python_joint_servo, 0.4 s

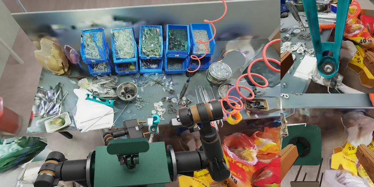R joints 57 109 80 137 83 21 -78, 260 -320 153, 13 0 -99, 0 -100 0, 58. L joints -59 -124 161 -129 9 79 38, 261 -99 165, 25 -90 -35, -96 -26 0, 72. Camera -89 -45 1305, 47 -2 -88, -7 -100 -1
right.servo_j([0.986, 1.903, 1.400, 2.393, 1.457, 0.363, -1.361])
right.gripper.move(0.058)
left.servo_j([-1.027, -2.162, 2.811, -2.244, 0.163, 1.387, 0.660])
left.gripper.move(0.072)

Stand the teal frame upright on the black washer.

right.gripper.move(0.057)
left.servo_j([-1.020, -2.142, 2.844, -2.386, 0.182, 1.507, 0.658])
